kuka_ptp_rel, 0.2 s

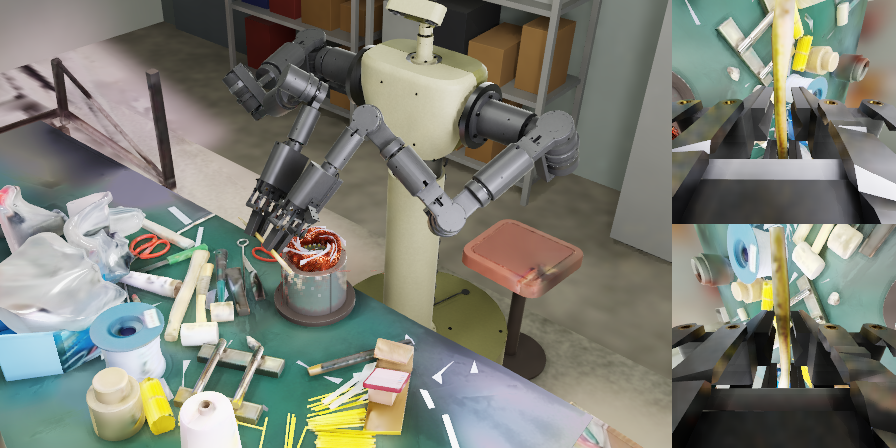R joints -7 104 39 -69 25 102 151, 579 -19 290, 68 5 -73, -73 10 -67, 13. L joints -150 -107 146 -90 -14 103 -146, 589 51 289, 63 -22 -74, 74 -11 66, 16. Camera 1495 1055 1265, -61 -55 -56, -67 74 0

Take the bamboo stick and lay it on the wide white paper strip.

R: GRIP(0.0)
L: GRIP(43.2)
